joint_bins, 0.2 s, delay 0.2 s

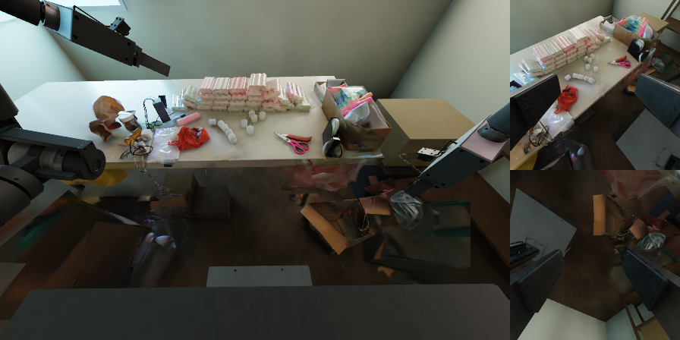R joints 62 57 99 94 -37 63 -23, 372 -409 253, 1 1 -100, 56 -83 -1, 63. L joints -166 -87 106 -94 -44 112 -6, 618 256 450, 58 -49 -65, -65 -76 0, 86. Torso joints 496. Base. Head 0 52. Camera 150 1 613, 61 1 -79, -1 -100 -2

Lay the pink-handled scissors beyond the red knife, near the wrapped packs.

128 128 128 128 128 128 128 186 128 128 128 128 128 128 128 255 128 135 131 128 128 128
